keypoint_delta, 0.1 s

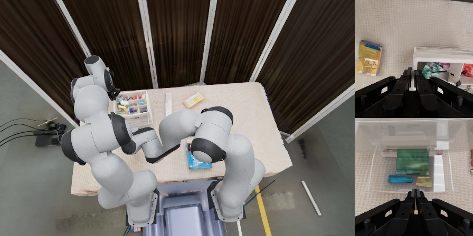R -266 1127 448, -9 90 43, 99 2 16, 1. L -418 985 682, -1 100 2, 98 1 17, 6. Camera 1226, -2 88 48, 100 2 0

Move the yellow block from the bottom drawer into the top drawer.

R515496498514502499505501497 L507507500497500495508500497
